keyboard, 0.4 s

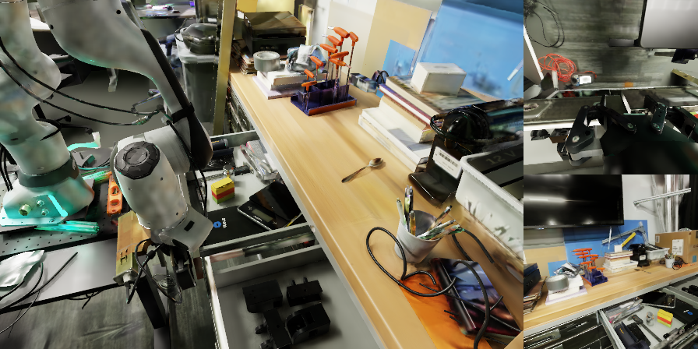R -164 613 418, 7 99 10, -29 -8 95, 84. Camera 859, 0 63 78, 100 0 0

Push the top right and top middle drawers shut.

> d22 w7
